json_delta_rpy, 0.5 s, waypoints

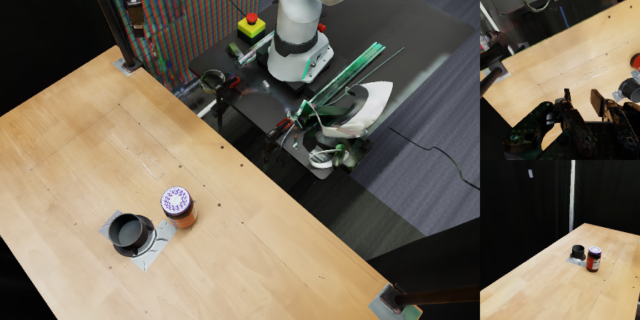R 377 -149 305, 17 8 -98, 35 93 14, 35. Camera 585 424 785, -30 -33 -89, -75 66 1

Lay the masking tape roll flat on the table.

{"arm": {"position": {"x": -90.7, "y": -41.9, "z": -90.2}, "rotation": {"roll": -1.5, "pitch": 5.0, "yaw": -37.0}}}
